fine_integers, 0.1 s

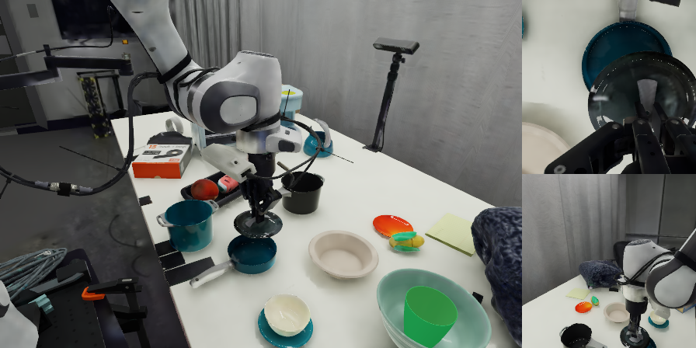R 493 85 100, -2 -2 -100, -19 98 -1, 12. Camera 237 -435 519, 40 78 -47, 89 -45 0
49341,8477,9979,2959,-31077,238,1192

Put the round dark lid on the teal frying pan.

49734,8139,7729,3155,-31206,59,21
